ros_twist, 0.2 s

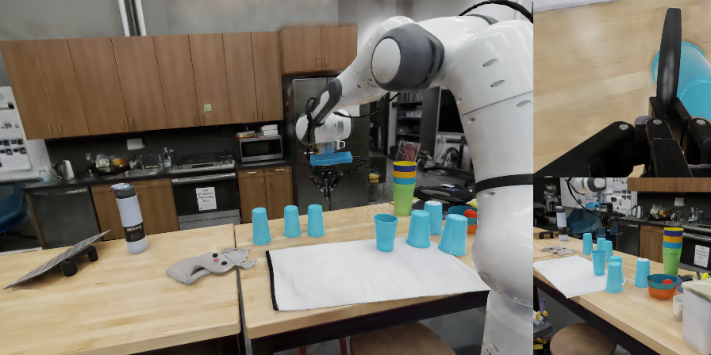R 644 -8 170, 2 -3 -100, 37 93 -2, 11. Camera -204 439 494, 94 -24 -25, -27 -96 -9

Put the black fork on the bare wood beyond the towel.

twist: {linear: {x: 0.090, y: -0.091, z: -0.004}, angular: {x: -0.01, y: 0.01, z: 0.02}}
gripper: {position: 0.000}
